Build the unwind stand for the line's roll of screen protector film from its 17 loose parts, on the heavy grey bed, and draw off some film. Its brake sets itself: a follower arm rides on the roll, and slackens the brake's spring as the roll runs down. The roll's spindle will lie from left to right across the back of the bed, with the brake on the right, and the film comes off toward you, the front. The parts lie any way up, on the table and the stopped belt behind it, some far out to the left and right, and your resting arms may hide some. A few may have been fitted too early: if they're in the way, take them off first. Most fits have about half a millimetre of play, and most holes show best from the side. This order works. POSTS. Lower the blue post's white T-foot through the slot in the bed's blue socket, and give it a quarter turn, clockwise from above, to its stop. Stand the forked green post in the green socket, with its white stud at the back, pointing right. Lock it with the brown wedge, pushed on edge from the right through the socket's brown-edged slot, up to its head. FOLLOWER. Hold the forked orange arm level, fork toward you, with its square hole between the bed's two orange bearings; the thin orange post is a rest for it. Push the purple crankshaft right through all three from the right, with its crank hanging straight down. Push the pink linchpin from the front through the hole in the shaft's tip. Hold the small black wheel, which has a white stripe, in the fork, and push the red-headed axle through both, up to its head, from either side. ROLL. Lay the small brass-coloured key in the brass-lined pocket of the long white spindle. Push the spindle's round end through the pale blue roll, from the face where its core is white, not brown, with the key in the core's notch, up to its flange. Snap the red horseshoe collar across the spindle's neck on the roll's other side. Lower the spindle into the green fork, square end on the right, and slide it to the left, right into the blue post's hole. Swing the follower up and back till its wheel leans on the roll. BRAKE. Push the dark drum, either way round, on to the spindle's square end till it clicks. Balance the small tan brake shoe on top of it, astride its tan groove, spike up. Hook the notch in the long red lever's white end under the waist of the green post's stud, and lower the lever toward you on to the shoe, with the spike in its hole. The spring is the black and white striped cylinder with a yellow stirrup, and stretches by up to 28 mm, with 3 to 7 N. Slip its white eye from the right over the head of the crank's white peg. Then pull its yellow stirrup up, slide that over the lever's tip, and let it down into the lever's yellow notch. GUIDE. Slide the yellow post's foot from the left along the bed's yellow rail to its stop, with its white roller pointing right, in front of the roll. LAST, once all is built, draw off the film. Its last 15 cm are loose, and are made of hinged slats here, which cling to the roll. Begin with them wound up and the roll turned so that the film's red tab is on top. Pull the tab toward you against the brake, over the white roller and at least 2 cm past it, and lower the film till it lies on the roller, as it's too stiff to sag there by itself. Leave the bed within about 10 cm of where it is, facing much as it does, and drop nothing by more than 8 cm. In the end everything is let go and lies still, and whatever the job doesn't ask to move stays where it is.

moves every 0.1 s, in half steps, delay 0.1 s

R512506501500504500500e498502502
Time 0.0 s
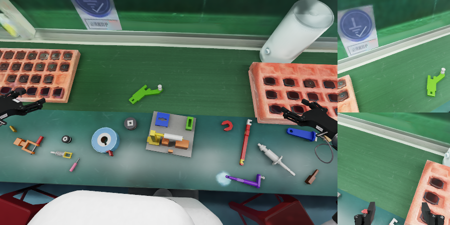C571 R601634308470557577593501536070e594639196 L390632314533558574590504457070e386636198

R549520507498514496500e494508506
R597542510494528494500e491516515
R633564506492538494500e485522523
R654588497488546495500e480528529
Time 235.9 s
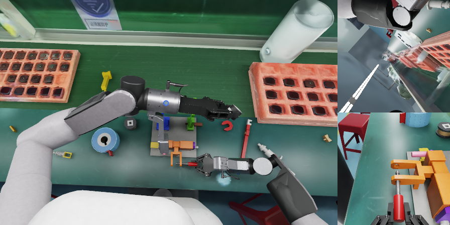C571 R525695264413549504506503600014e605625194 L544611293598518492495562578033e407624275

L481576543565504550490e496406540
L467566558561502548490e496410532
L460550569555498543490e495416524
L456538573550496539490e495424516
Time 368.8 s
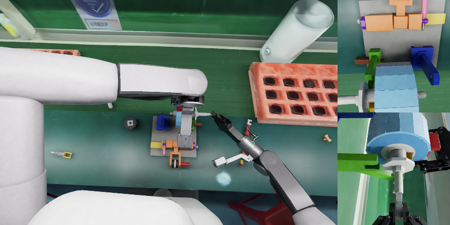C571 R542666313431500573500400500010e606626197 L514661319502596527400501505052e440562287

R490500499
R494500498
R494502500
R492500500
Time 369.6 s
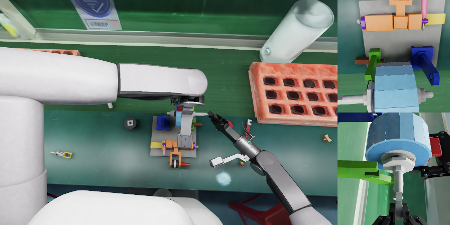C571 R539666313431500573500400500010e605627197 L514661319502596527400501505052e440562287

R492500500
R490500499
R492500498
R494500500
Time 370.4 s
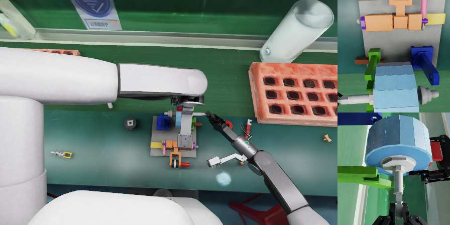C571 R537666313431500573500400500010e604628197 L514661319502596527400501505052e440562287

R492500498
R492500498
R490500499500498502491 L504500498
R490500499 L504498498
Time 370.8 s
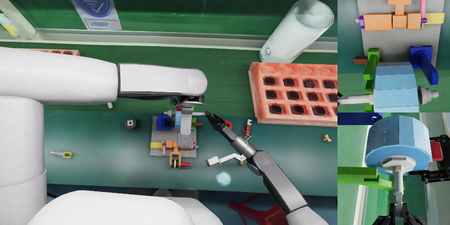C571 R537666313432500573500400500010e604628197 L513661319501596527400500505052e440562287

R500500500500500500491 L500500500
R500500500 L500500500500500500490
hold
hold
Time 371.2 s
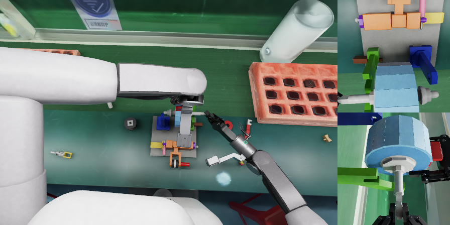C571 R536666314432500573500400500010e603629197 L513661320501596527400500505052e440562287

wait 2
R500504498 L502504498
R500508496 L502508498
R500510496 L502510496
R500510496 L502510496
R500510498 L502510498
R500510498 L502510498
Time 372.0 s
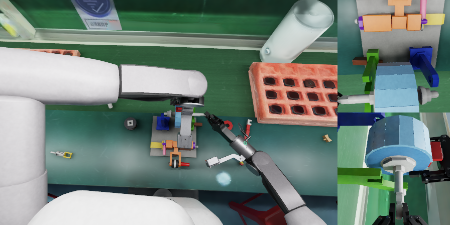C571 R536668313432500573500400500010e603629197 L513662319501596527400500505052e441563287

R500510498500500502491 L502508498
R500510496 L502508498
R500510496 L502510498500502502490
R500510496 L502510498
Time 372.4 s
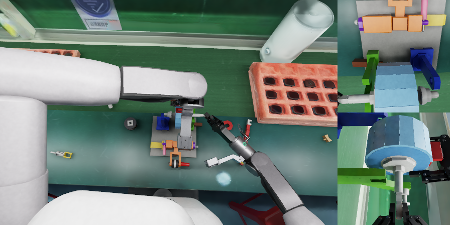C571 R537670313432500573500400500009e602630197 L513664319501596527400499505052e441564288

R500508498 L502508498
R498508498 L500508498
R500506498 L500508498
R500504498 L500504498
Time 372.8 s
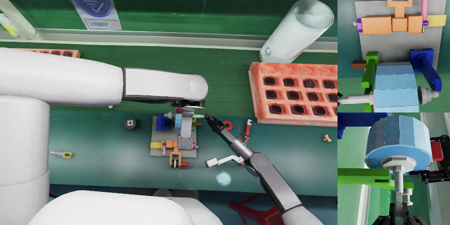C571 R537671312432500573501400500009e602631197 L513665318500596527400499505052e442564288

hold
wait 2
R498504500 L500504500
R500508500 L500508500
R500510500 L502510500
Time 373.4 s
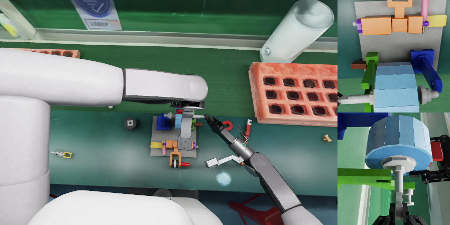C571 R537672312432499573501400500009e602631197 L513666318500596527400499505052e442564288

R500506500 L502508500
R500506500 L502506500
R500506500 L500508500
R500508500 L500510500
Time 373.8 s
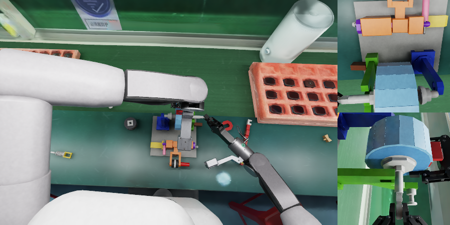C571 R537673312432500573501400500009e601632198 L513667318500596527400499505052e443565288

R500508500 L500508500
R500508500 L500508500
R500508500 L500508502e496516506
R500508500 L500508502e496518506
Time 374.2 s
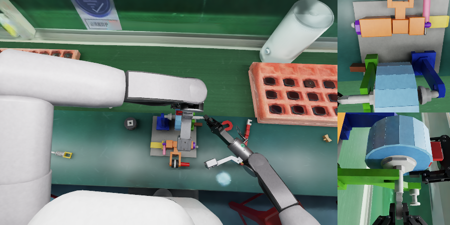C571 R537675312432500573501400500009e601633198 L513669318500596527400499506052e443566288

R498506500 L502508500
R500506502 L500508500
R500506502 L500508500
R500508500 L500508500
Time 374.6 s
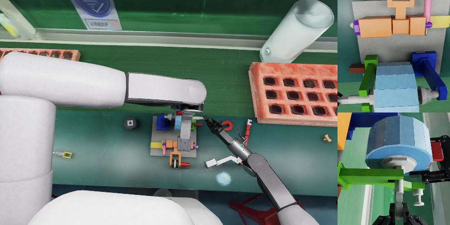C571 R537676312432500573500400500009e600634198 L513670318500596527400499506052e442568289

R500506500 L500508500
R500508500 L502508500
R500508502 L502508500
R500508500 L500510500
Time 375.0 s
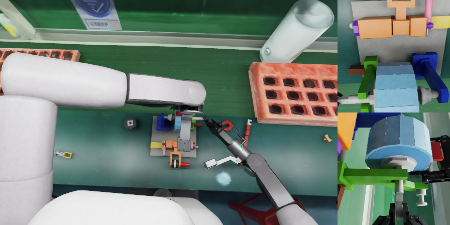C571 R537678312432500573501400500009e600634198 L513672318500596527400499505052e442569289

R500508500 L502508500e496516504
R500504500 L502506500e496514504
hold
hold
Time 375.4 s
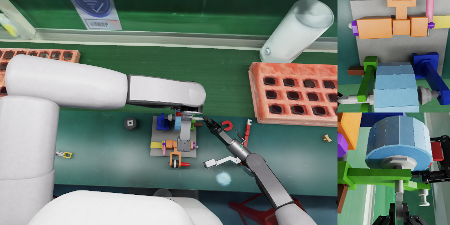C571 R537679312432500573501400500009e599635199 L514673318500596527400498506052e442571290

hold
R496500500 L496500500
R492500500 L494500500
R492500500 L494500500
R492500500 L494502498
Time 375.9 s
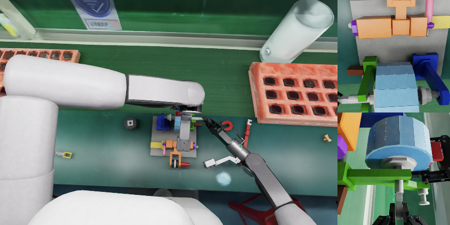C571 R536679312432499573501400500009e599635199 L513673318500596527400499505052e442571290

R490500499 L492502498
R490500499 L492500498
R490500499 L492500498
R490500499 L490502499
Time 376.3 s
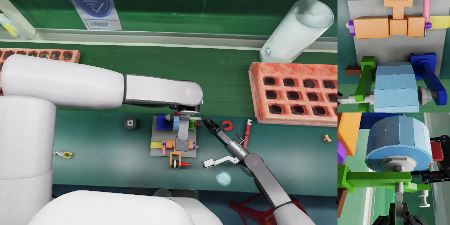C571 R535679312432499573501400500009e598636199 L512673318500596527400499505052e440571290

R488500501 L490502499
R490500501 L492500498
R492500498 L492500498
R490500499 L492500498
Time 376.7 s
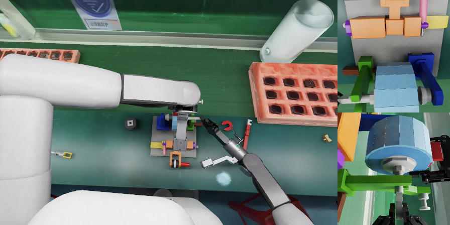C571 R534679312432499573501400500009e598636199 L510673318500596527400499505052e439571290

R488500499 L490502499
R490500499 L492502498
R494500500 L496500498
L498500498
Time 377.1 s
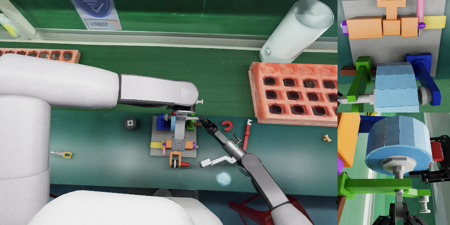C571 R532679312432499573501400500009e598637199 L509673318500596527400499505052e438570290

L498502498
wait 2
L500500498500500500519
L500500500500500500519
L498500500500500500515
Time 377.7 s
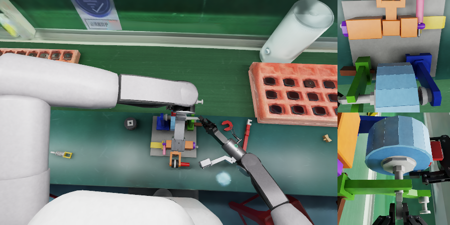C571 R532679312432499573501400500009e598637199 L509673318501596527400499505061e438570290

hold
hold
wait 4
L500458492
L501416482
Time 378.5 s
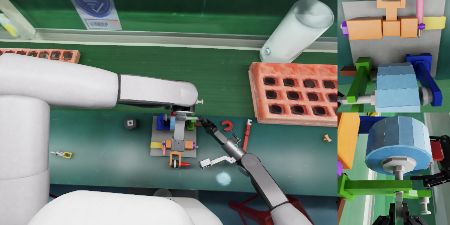C571 R532679312432499573501400500009e597637199 L509672318500596527400499505069e437569289

L507390486
L506388492
L506432498e497450478
L506474502e505472488
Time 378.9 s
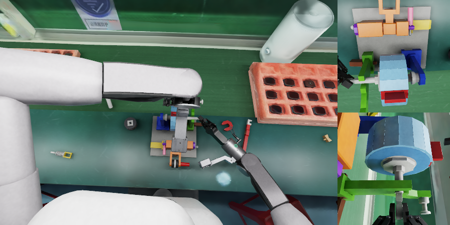C571 R532679312432500573501400500009e597637199 L509653315500596527400499505069e434560286

hold
hold
hold
R500500498500500502524
R500500498500500502524
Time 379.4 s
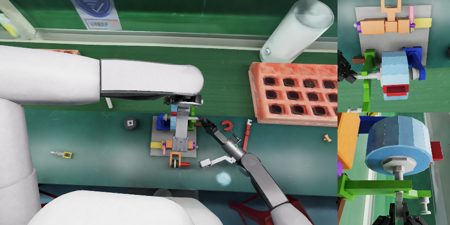C571 R532679312432499573501400500011e597637199 L509651315501596527400499505069e435557285

R502502500500502500520
R504502502500502498505
hold
hold
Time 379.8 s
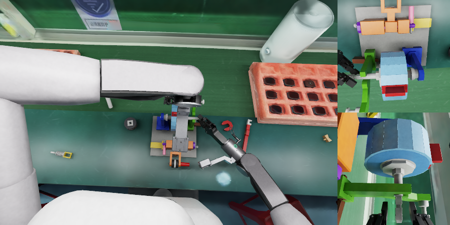C571 R532679312432499573501400500032e597637198 L509651315501596527400499505069e435557285

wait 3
R507498492
R517496483
R521496479
R519496479
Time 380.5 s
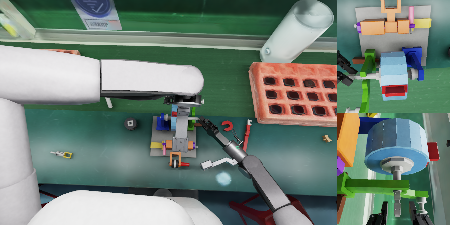C571 R534678310432499574501400500032e599635197 L509651315501596527400499505069e435557285

R517496479
R515498481
R513498485
R517466483500498500538
